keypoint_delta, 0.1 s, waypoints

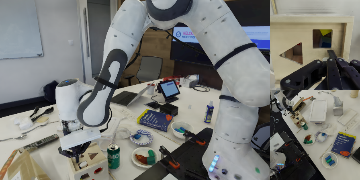R -228 512 522, 1 100 1, -83 1 -55, 0. Camera 653, 1 34 94, 100 -3 0

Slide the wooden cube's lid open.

R508508503498500498498500498
